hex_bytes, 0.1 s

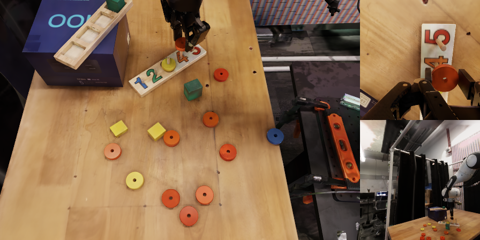R 11 480 453, 1 100 -1, 63 -1 -77, 36. Camera 552, 0 89 45, 100 0 0

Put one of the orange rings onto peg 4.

8027FE80B800800800FE2
